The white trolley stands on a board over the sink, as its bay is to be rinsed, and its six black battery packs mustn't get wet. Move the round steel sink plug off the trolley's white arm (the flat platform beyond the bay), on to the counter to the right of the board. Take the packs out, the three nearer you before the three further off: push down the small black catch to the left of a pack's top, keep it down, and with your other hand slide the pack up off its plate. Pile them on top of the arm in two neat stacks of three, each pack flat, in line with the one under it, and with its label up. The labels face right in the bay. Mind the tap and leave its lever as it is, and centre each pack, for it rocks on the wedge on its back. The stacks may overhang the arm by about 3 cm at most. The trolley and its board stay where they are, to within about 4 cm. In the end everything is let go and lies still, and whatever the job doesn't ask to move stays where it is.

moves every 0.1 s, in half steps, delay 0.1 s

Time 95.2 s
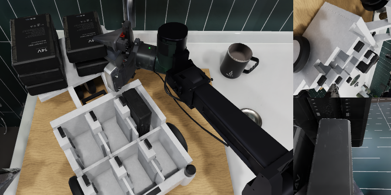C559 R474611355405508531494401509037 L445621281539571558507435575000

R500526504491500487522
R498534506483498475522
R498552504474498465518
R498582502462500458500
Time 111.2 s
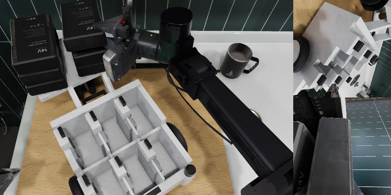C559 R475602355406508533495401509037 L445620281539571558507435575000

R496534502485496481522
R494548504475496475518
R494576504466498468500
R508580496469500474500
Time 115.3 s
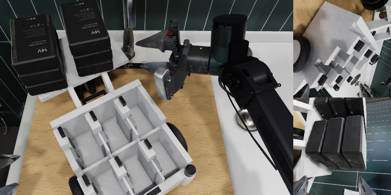C559 R501605343408527529480405524059 L445620281540571558508435575057

hold
hold
hold
hold
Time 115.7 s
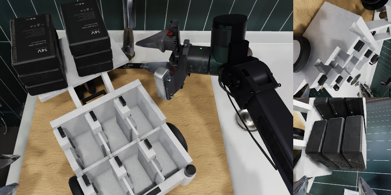C559 R501605343408527529480405524059 L445620281540571558508435575057

hold
hold
hold
hold
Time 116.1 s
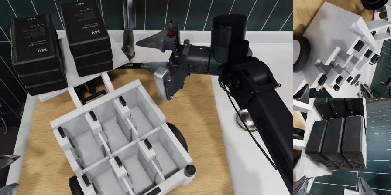C559 R501605343408527529480405524059 L445620281540571558508435575057

done
